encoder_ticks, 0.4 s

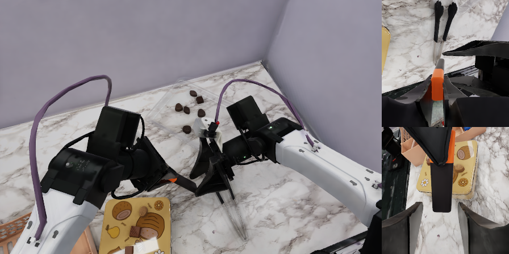R joints 11 97 71 -38 -73 -38, 305 -87 197, -5 97 -26, 92 -6 -40, 49. L joints -37 112 114 -60 15 -56, 329 -30 234, 24 -51 -83, 18 -81 55, 14. Camera 122 -9 765, 50 -18 -85, -33 -94 0
2178,3148,2857,1616,1220,1612,49,1622,3328,3345,1365,2224,1407,14

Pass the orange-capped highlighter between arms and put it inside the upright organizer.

2060,3245,3040,1117,1197,1176,50,1638,3307,3344,1330,2186,1411,0
